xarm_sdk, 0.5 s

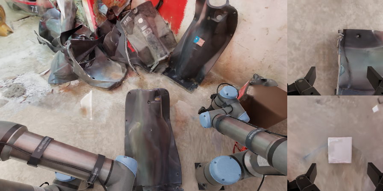R 331 -399 43, 0 0 -100, -37 -93 0, 87. L -127 34 166, 31 5 -95, 94 13 32, 88. Camera -134 40 980, 57 -2 -82, 1 -100 3
right.set_servo_cartesian([331.0, -399.1, 43.0, -179.9, 0.2, -21.7])
right.set_gripper_position(845)
left.set_servo_cartesian([-126.7, 34.1, 166.4, 161.6, -0.6, 98.0])
left.set_gripper_position(850)

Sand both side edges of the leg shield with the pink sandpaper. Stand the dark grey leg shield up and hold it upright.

right.set_servo_cartesian([329.9, -399.2, 42.2, -180.0, 0.4, -21.8])
left.set_servo_cartesian([-105.8, 4.1, 180.8, 163.4, -5.7, 97.9])
